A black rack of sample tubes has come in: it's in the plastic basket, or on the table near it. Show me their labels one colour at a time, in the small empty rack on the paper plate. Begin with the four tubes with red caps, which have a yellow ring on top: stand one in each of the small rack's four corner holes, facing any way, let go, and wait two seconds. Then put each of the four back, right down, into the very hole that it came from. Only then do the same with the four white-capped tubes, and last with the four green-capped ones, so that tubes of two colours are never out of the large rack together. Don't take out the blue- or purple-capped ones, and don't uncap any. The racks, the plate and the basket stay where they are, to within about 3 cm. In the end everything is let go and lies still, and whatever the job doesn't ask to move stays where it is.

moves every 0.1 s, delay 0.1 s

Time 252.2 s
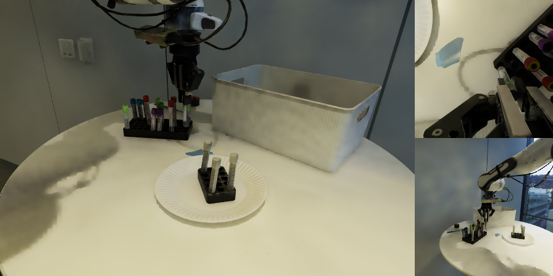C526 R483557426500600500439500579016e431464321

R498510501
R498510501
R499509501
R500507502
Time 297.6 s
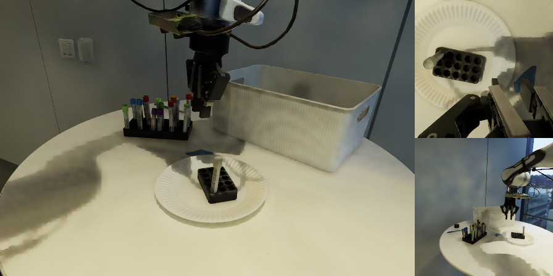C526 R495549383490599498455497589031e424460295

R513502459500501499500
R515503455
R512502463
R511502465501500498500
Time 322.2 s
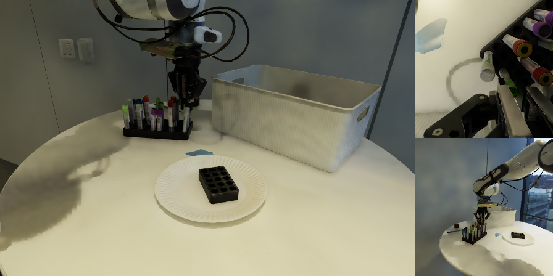C526 R484563435499600499432500573016e434468330

R499474498
R499466497
R499458496
R499446495
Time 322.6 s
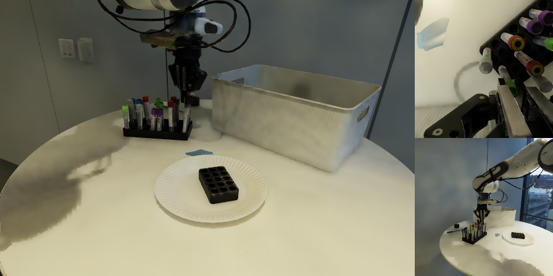C526 R484557436499600499432500573016e433467329

R499437493
R504441480
R510449467
R516468455
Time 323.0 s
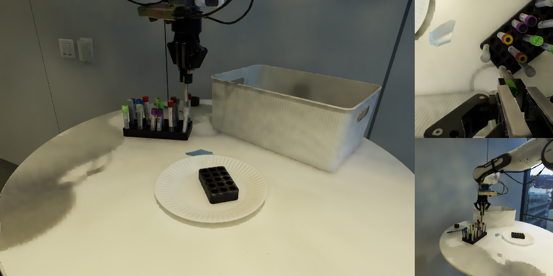C526 R484541434498600499432499573016e433466326

R521482447
R522492443
R515498453
R513501453499499498490
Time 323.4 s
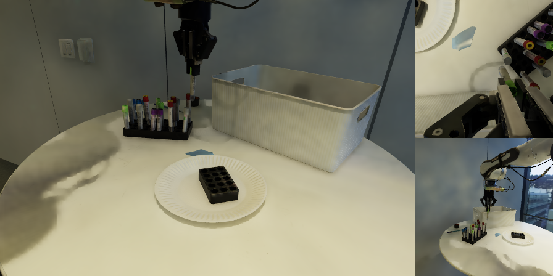C526 R489537423498600499432499574016e432464319

R514504452
R517506448501499497490
R515504458502499497490
R515505456502500497490
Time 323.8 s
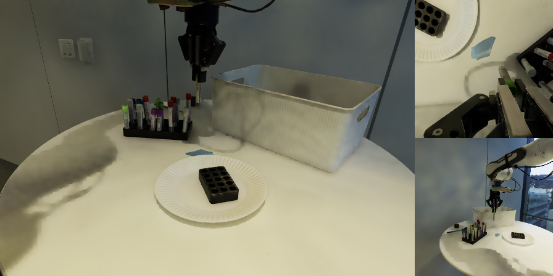C526 R493539412497600498432500573016e430462313

R515505454502499497490
R517507450501499497490
R514505459501499497490
R514507458502500497490
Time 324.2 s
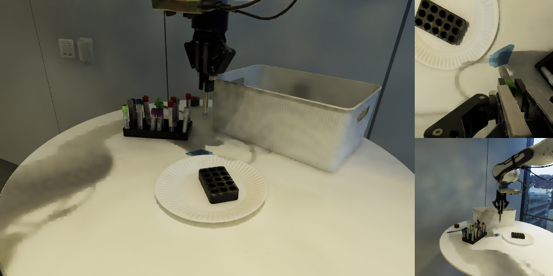C526 R497541401497600498432499573016e429461306

R514509457502500497490
R516512452501499497490
R513509460501499497490
R511512464501499497490
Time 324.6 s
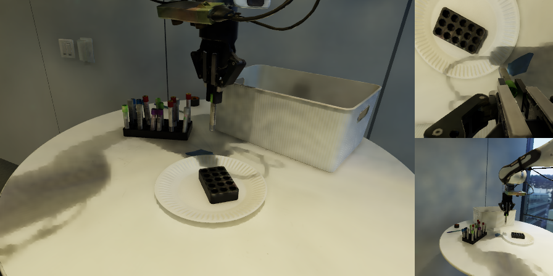C526 R501544391497600498432499573016e427460300

R509513470502499497490
R509515472501499497490
R509514474501500497490
R508512477501500497490
